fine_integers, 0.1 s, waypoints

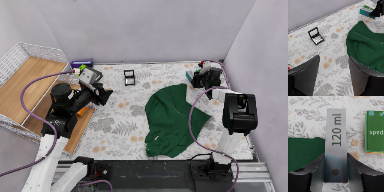R 519 -297 91, 84 26 -48, 27 -96 -4, 35. L 288 189 347, 81 -56 -18, -57 -82 0, 57. Camera -121 7 903, 55 2 -84, 0 -100 -3
51855,-29682,9114,-25380,-3230,-14975,3496,28757,18864,34734,20608,-6388,17183,5700

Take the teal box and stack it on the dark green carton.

53747,-30893,11692,-25176,-2689,-16426,0,28767,18887,34702,20530,-6471,17170,5706
